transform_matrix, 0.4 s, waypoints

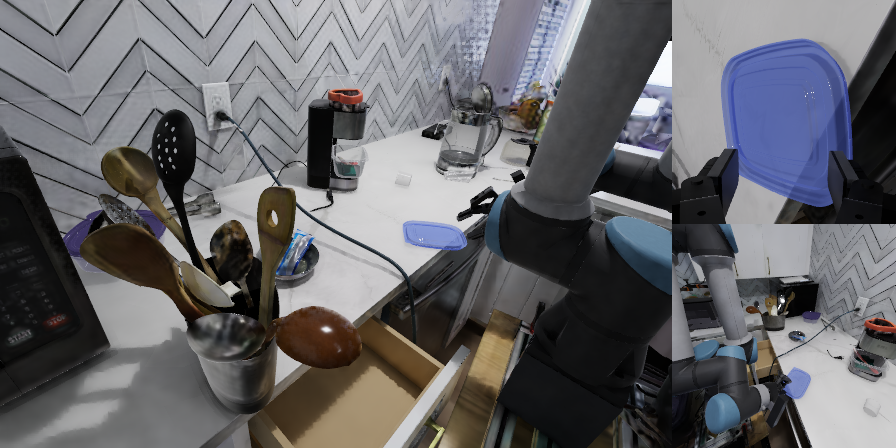R 291 -159 56, 67 37 -64, -57 -30 -77, 49. Camera 76 576 463, 56 -63 -53, -72 -69 6
matrix: 0.481 -0.568 0.668 0.291 -0.877 -0.303 0.374 -0.159 -0.010 -0.765 -0.644 0.056; gripper: 0.049

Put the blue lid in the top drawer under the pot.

matrix: 0.495 -0.464 0.735 0.248 -0.869 -0.262 0.419 -0.191 -0.002 -0.846 -0.533 0.052
